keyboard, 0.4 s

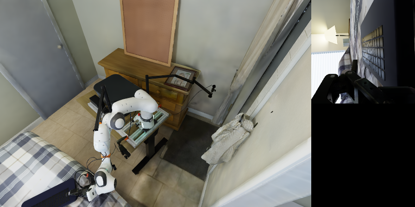R -618 1240 251, -96 20 -19, 19 98 4, 75. Camera 1281, 0 73 68, 100 0 0

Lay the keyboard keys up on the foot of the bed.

> d25 f3 s1 i1 e2 l9
